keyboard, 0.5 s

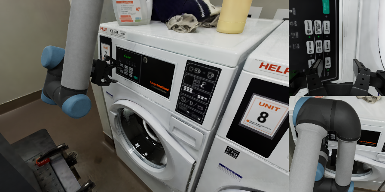R -139 323 647, 59 54 60, -37 84 -39, 55. Camera 140, -1 57 82, 100 3 0

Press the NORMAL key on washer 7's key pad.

> a3 r1 s4
